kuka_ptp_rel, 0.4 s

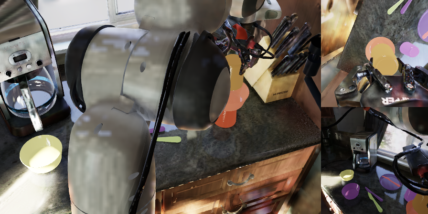R joints -26 14 -18 -97 6 112 14, 478 -426 228, 1 -1 -100, 87 50 1, 63. Camera -201 -12 860, 67 -20 -72, -29 -96 0

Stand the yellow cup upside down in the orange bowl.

PTP_REL {A1 -0.05, A2 0.17, A3 0.00, A4 0.15, A5 0.03, A6 -0.04, A7 -0.04}
GRIP(23.0)
